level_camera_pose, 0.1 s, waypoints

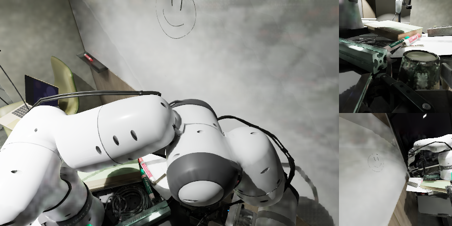R 58 723 326, -89 3 45, 45 -4 89, 79. Camera 757, 0 70 72, 100 0 0
R514681331411503545545496589079

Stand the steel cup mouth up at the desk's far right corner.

R515681331411503545545500589080
